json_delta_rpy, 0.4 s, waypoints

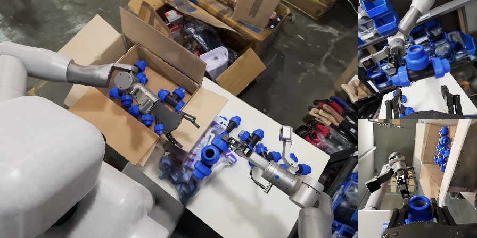R 333 -212 407, 15 98 -12, 16 -15 -98, 37. L 282 -106 418, -20 -98 -9, -92 21 -32, 71. Camera 108 -176 1058, 30 18 -94, 50 -86 0

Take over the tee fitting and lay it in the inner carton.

{"right": {"position": {"x": -0.1, "y": 0.1, "z": 0.0}, "rotation": {"roll": -0.1, "pitch": 0.1, "yaw": 0.0}, "grip": 0.00}, "left": {"position": {"x": -15.2, "y": -26.0, "z": 34.5}, "rotation": {"roll": -9.9, "pitch": 10.7, "yaw": 2.1}, "grip": 1.00}}
